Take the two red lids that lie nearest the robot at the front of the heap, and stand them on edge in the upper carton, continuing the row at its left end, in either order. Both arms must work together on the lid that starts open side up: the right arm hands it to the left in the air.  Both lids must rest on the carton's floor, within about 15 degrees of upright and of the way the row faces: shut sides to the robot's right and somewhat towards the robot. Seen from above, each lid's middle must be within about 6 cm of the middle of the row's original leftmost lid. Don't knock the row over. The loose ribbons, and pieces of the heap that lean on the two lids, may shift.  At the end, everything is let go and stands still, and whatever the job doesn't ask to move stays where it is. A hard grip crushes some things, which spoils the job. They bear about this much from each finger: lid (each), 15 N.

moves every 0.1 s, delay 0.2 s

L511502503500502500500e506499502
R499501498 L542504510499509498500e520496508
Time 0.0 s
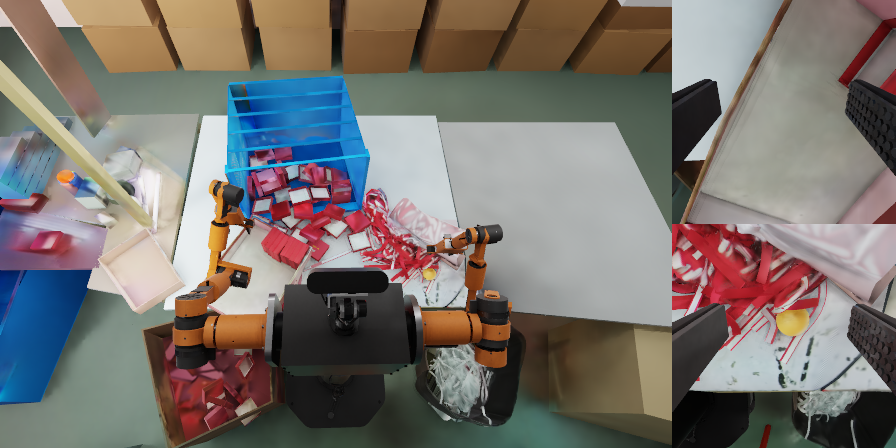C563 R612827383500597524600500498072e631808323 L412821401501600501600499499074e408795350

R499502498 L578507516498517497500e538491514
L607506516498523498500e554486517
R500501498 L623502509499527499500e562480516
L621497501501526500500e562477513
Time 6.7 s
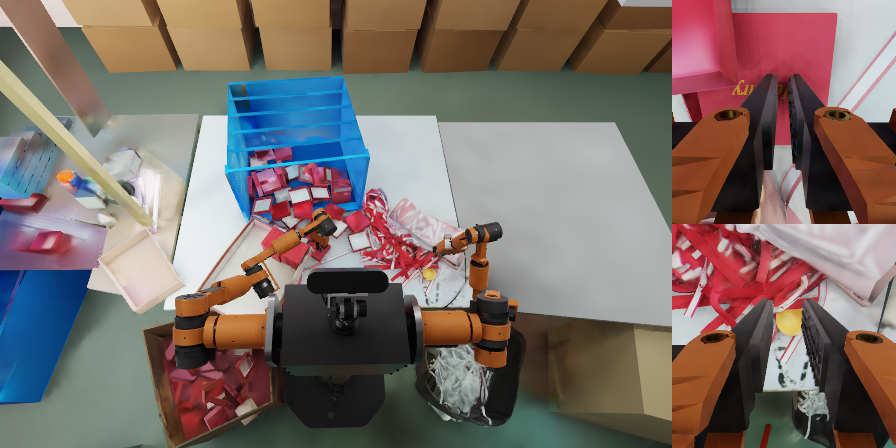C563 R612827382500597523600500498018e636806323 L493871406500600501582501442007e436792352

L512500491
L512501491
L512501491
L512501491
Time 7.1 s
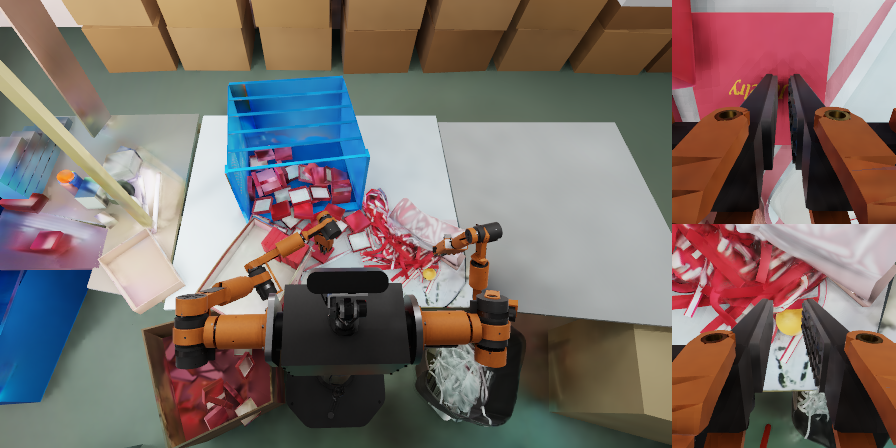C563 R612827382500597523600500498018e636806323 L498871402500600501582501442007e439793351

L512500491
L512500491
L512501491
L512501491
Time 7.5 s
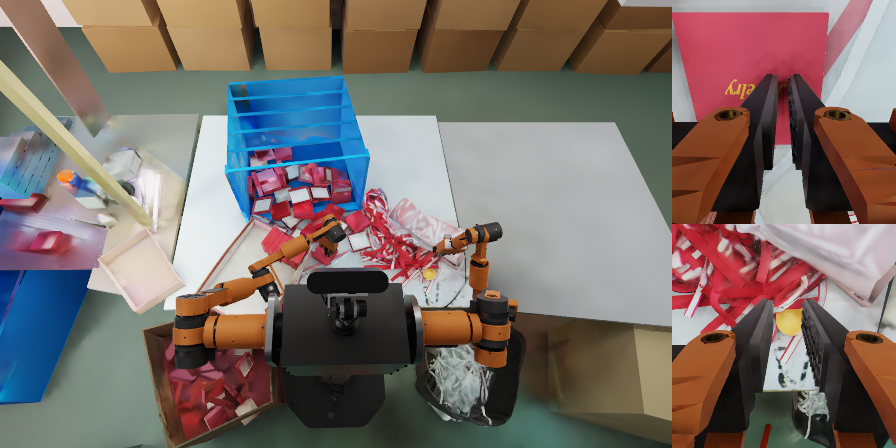C563 R612827382500597523600500498018e636806323 L503871399500600501582500442007e443793350

L512500492
L511500492
L512501491
L512501491
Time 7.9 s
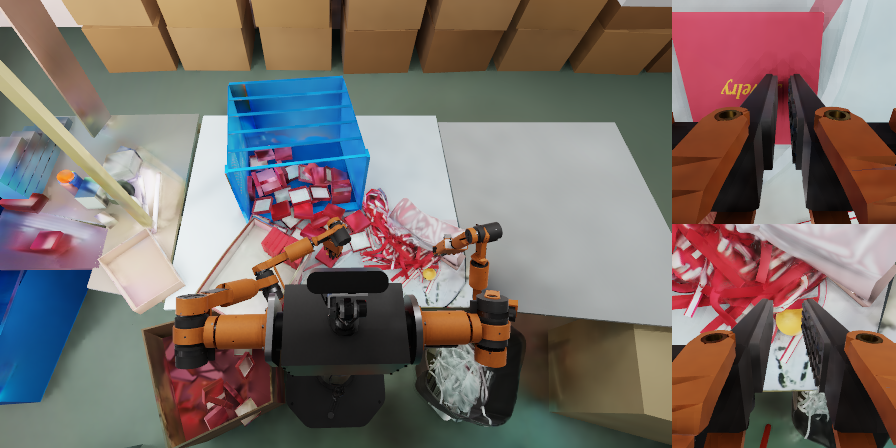C563 R612827382500597523600500498018e636806323 L507871396500600500582500442007e446793349

L512500492
L511500492
L512501491
L512501491
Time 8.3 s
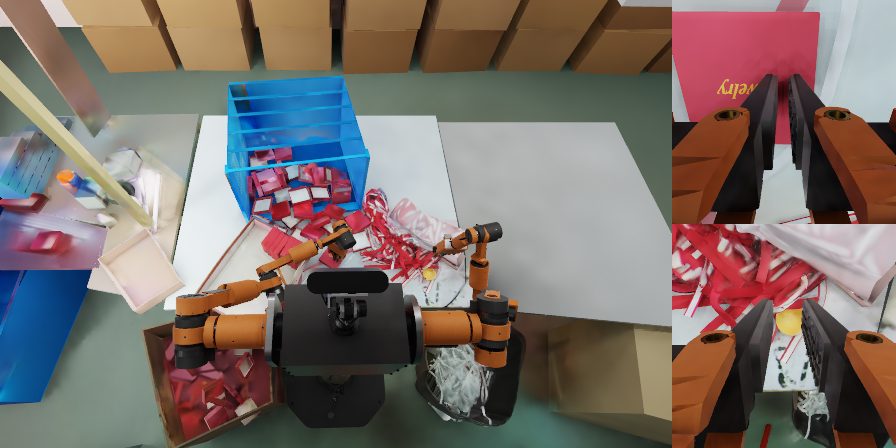C563 R612827382500597523600500498018e636806323 L512871393500600500582500442007e450792347

L510500493
L507500495
L503493497
L501485499
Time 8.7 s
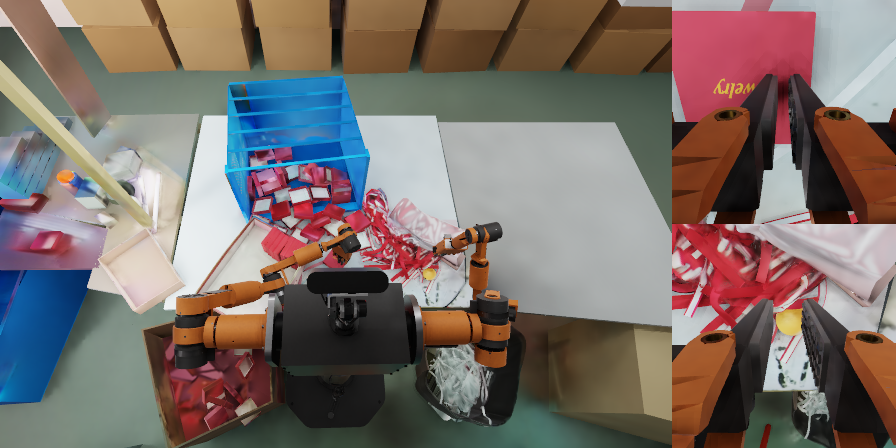C563 R612827382500597523600500498018e636806323 L516871390500600500582500442007e452792346

L496490503497500496540e492503501
L492497506494500492540e482505504
L491500506494499492532
L490499508494499491513
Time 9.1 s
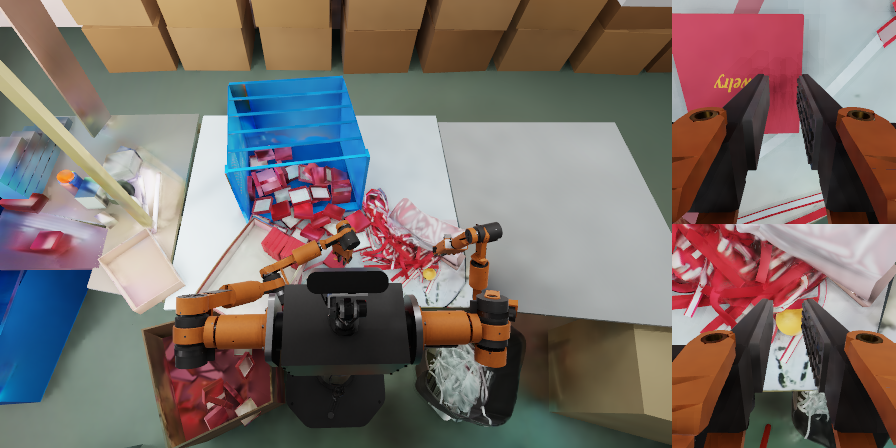C563 R612827382500597523600500498018e636806323 L515868390506600495581492442037e450793347

L490498508493500489500
L492498506494500491500e475497513
L492497506494499492500e475494515
L490497507493499491500
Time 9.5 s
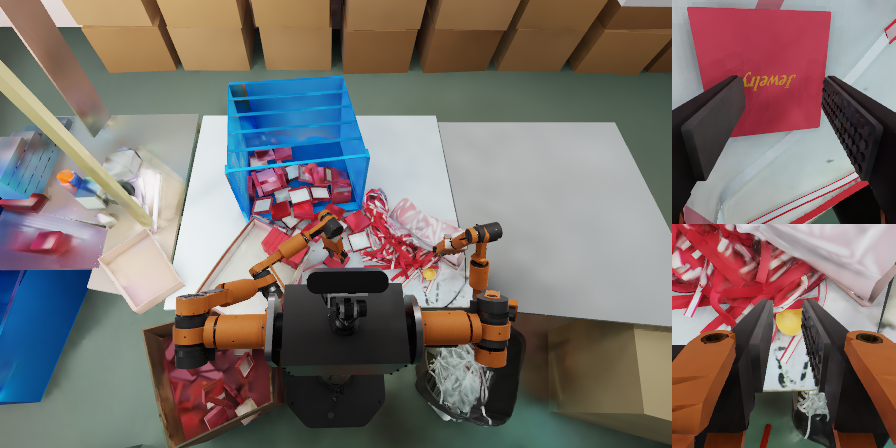C563 R612827382500597523600500498018e636806323 L511868393520597486579476444049e441793350

L493498506494500492500
L494498505494500493500
L494497505494499492500e483493511
L494497505495499492500e482492511
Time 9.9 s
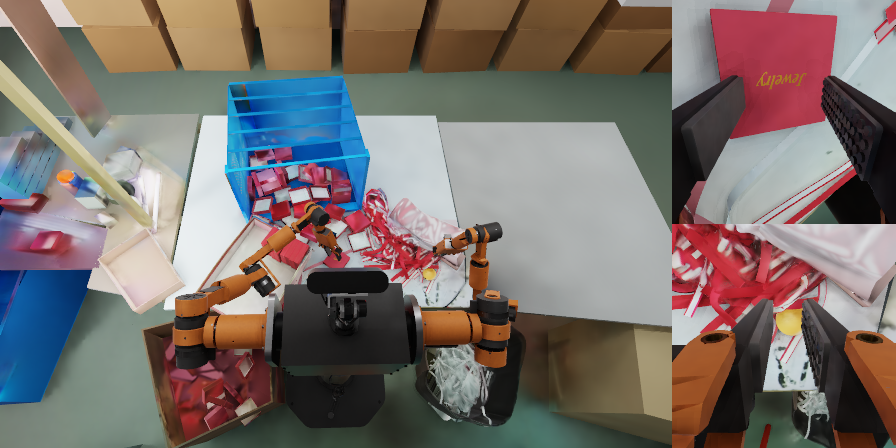C563 R612827382500597523600500498018e636806323 L509867395532592477575461446049e433791354

L494498504496500495500
L493496505494500492500
L492492508491499488500
L490490508490499487500
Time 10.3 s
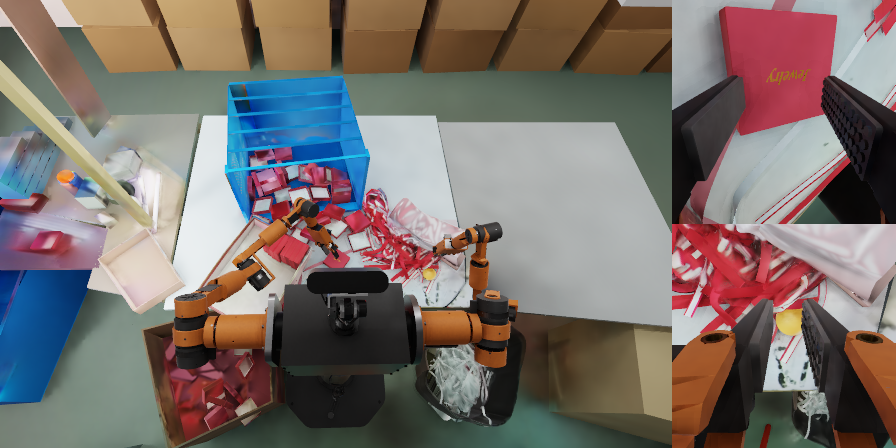C563 R612827382500597523600500498018e636806323 L506865396542585470569448450049e428788358

L490488508491499487500
L495492506495499493500
L500497502e498492507
hold
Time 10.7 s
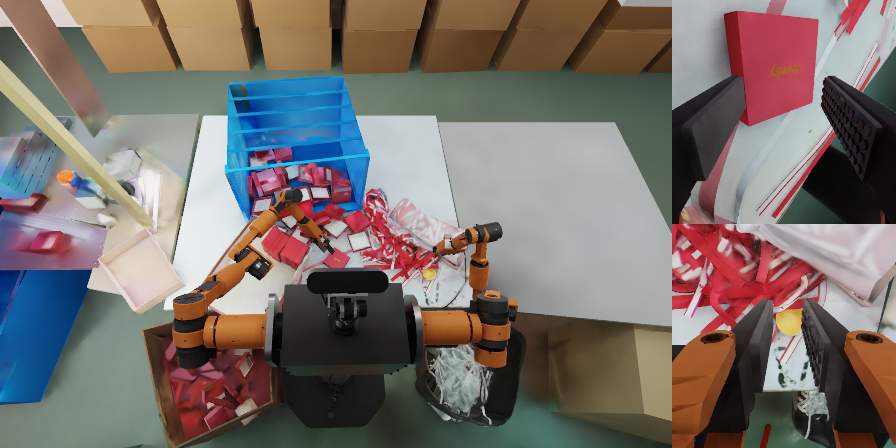C563 R612827382500597523600500498018e636806323 L501862400555574461560432458049e426783362

hold
hold
hold
hold
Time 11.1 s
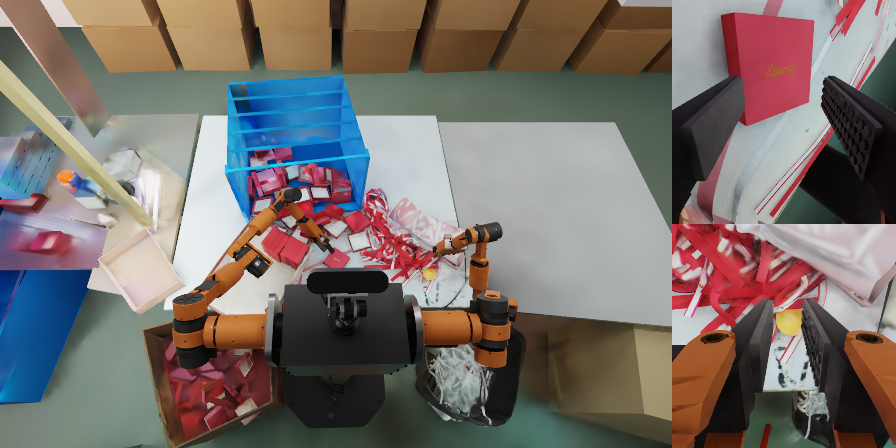C563 R612827382500597523600500498018e635807323 L503862399556573461560432457049e426782363

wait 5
R491505504500497501500e495502501
R466518513499489502500e482506503
R433535522498479503500e466510506
R405547525499471504500e453513506
R385554520500466504500e444512504
R376555510502463502500e440509503
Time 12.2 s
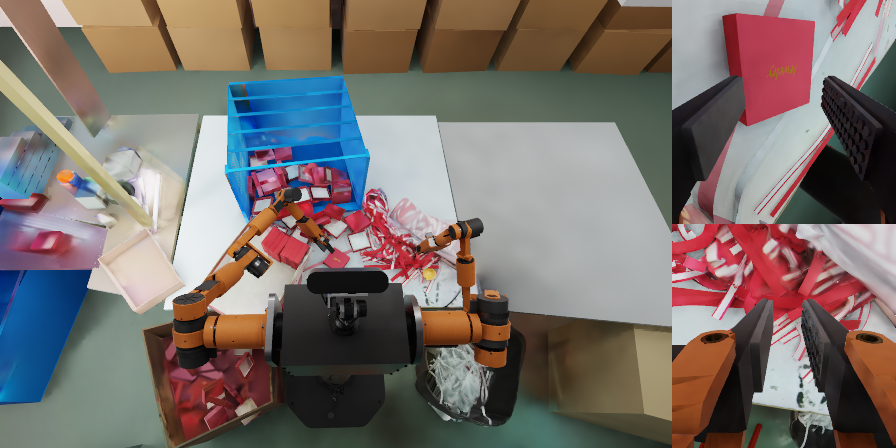C563 R586841390490597520596504527018e623810324 L503862399556573461560432458049e426782363

R376552499504463501500e441506501
R391544491505468500500e449502499
R416531488506475499500e460500499
R449518492504484499500e476499499
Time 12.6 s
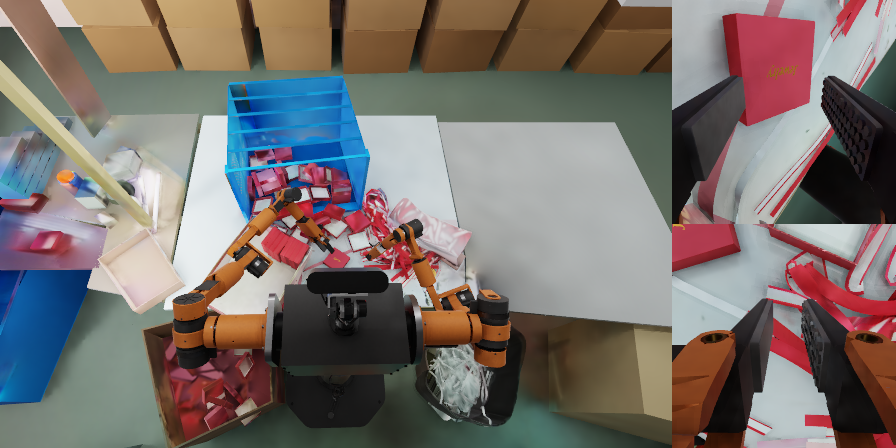C563 R535863391479596516569503573018e602813325 L503862399556573461560432458049e426782363

R480506497501494500500e490499500
R496500500
hold
hold
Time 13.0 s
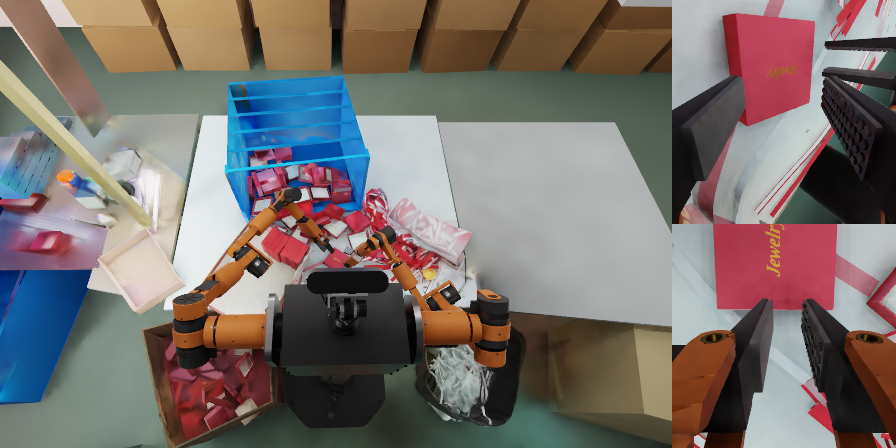C563 R522868388477596516558500582018e593813324 L503862399556573461560432458049e426782363

hold
R500501499
R499502499
R499502500
R499502500
R499502499
R499502499
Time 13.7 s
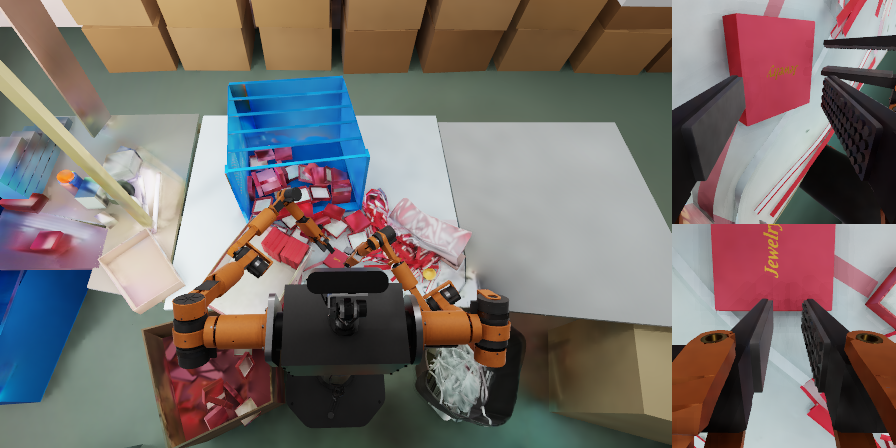C563 R522868389477596516558500582018e593813324 L503862399556573461560432458049e426782363

R499503499
R499502500
R500502500
R500502500
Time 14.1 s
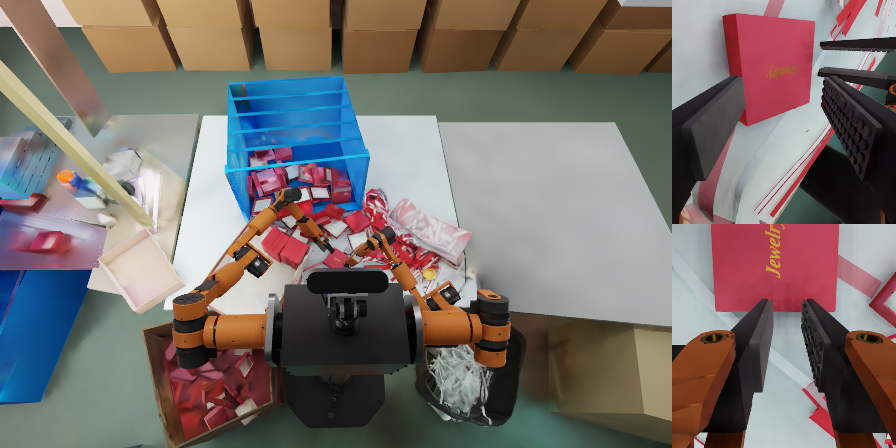C563 R521869388477596516558500582018e593813324 L503862399556573461560432458049e426782363

R499503499
R499503499
R500502500
R500502500
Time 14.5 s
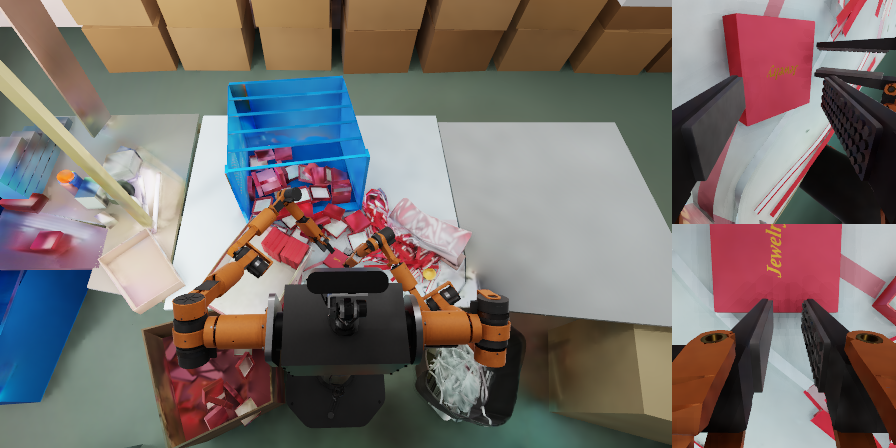C563 R521870388477596516558500582018e593813324 L503862399556573461560432458049e426782363

R499503499
R499503499
R500502500
R500502500
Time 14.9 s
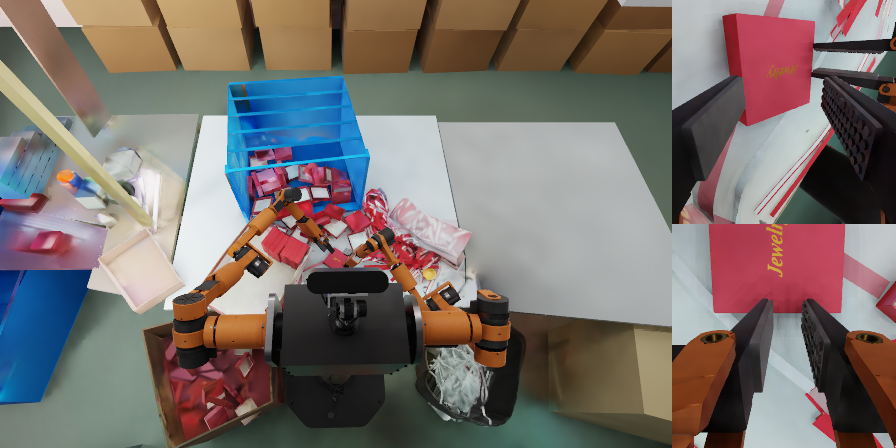C563 R521871388477596516558500582018e593813323 L503862399556573461560432458049e426782363

R500502500
R500502500
R500502500
R500500500
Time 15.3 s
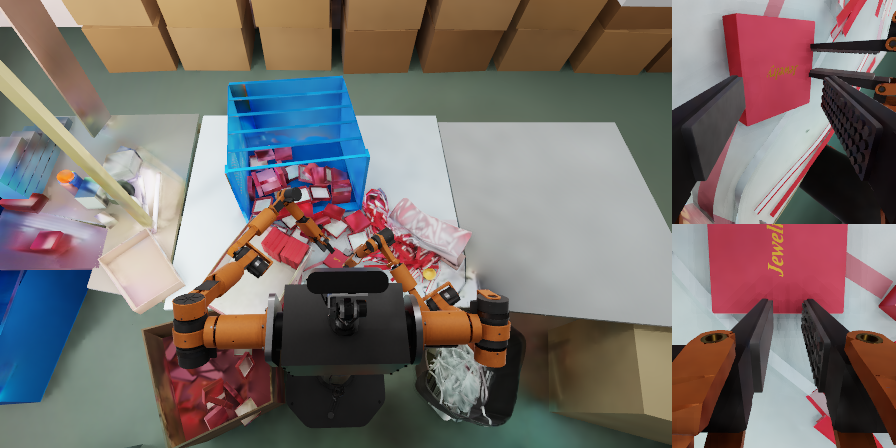C563 R521872388477596517558500582018e593813323 L503862399556573461560432458049e426782363

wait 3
R501501500
R502502499
R502502498
R503502497
R503501498
R503501498
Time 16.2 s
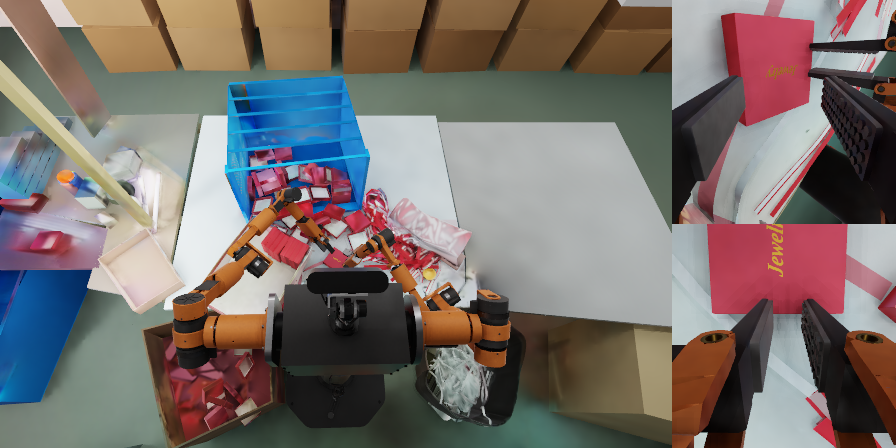C563 R521872388477596517558499582018e593814322 L503862399556573461560432458049e426782363

R503502498
R503502498
R503502498
R503502498
